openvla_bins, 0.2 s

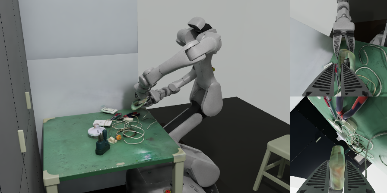R -33 44 2045, -65 28 -71, 54 82 -18, 49. L -47 9 1976, -19 33 92, 56 81 -18, 17. Camera 877, 0 -94 -34

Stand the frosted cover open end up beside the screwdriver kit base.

128 128 128 128 128 128 83 127 129 131 128 128 128 36
